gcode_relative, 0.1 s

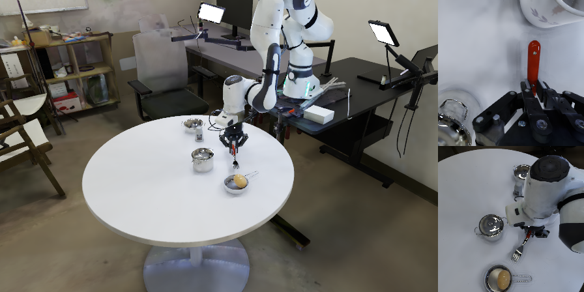R 497 104 34, -2 1 -100, -84 53 2, 15. Camera 1220 1002 799, -49 -69 -54, -81 58 0

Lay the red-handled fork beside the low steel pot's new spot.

G91 G1 X-20.3 Y9.1 Z0.3 A-0.1 B0.1 C-8.9 S0.3
